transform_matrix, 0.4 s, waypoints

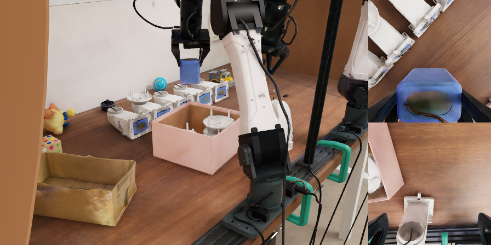R 216 -85 192, 18 0 -98, -6 -100 -1, 91. L 396 8 212, 22 -20 -96, -72 -70 -2, 57. Camera -289 807 480, 61 -69 -40, -75 -66 -1
right matrix: 0.983 -0.057 0.177 0.216 -0.057 -0.998 -0.004 -0.085 0.177 -0.007 -0.984 0.192; gripper: 0.091
left matrix: 0.663 -0.716 0.218 0.396 -0.688 -0.698 -0.200 0.008 0.296 -0.018 -0.955 0.212; gripper: 0.057

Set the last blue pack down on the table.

right matrix: 0.978 -0.126 0.166 0.113 -0.123 -0.992 -0.024 -0.035 0.168 0.003 -0.986 0.199
left matrix: 0.494 -0.854 0.164 0.392 -0.808 -0.520 -0.275 -0.062 0.320 0.003 -0.947 0.136; gripper: 0.015
